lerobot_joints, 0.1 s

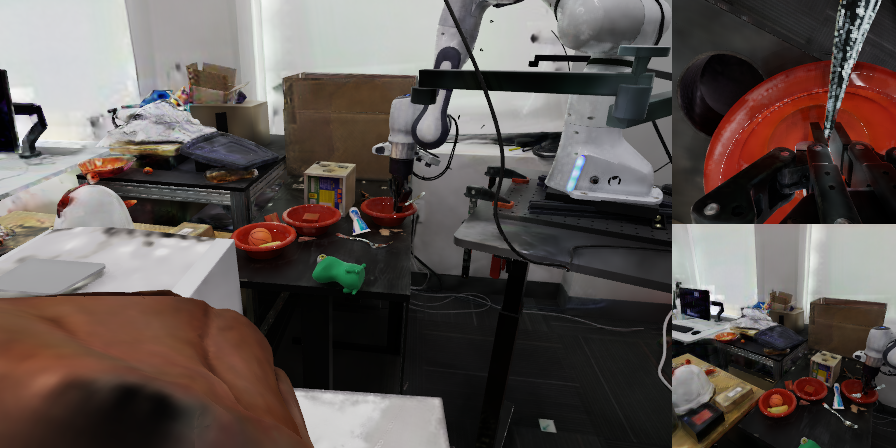R joints -32 56 7 -117 -40 172 -36, 483 -160 40, 0 0 -100, -72 69 0, 11. Camera 5 1104 558, 45 -80 -39, -87 -49 0
{"j1.pos": -32.3, "j2.pos": 56.0, "j3.pos": 7.3, "j4.pos": -117.2, "j5.pos": -39.5, "j6.pos": 171.8, "j7.pos": -36.5, "grip.pos": 12}

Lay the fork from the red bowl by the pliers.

{"j1.pos": -32.9, "j2.pos": 53.7, "j3.pos": 7.7, "j4.pos": -119.3, "j5.pos": -39.6, "j6.pos": 171.6, "j7.pos": -36.5, "grip.pos": 0}
